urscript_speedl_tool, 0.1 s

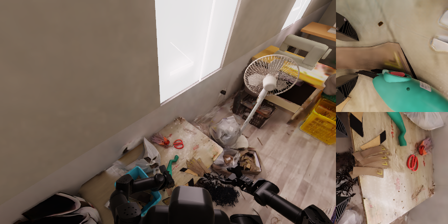R 394 1176 448, -43 67 60, 81 0 59, 88. L -3 1403 412, 1 100 0, 92 -1 39, 57. Camera 1410, 0 75 66, 100 0 0

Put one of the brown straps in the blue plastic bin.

speedl(in_tool([0.000, 0.000, 0.000, 0.00, 0.00, 0.00]), a=5) # right
rq_move(18) # right
speedl(in_tool([0.011, 0.001, -0.015, 0.00, 0.00, 0.00]), a=5) # left
rq_move(106) # left
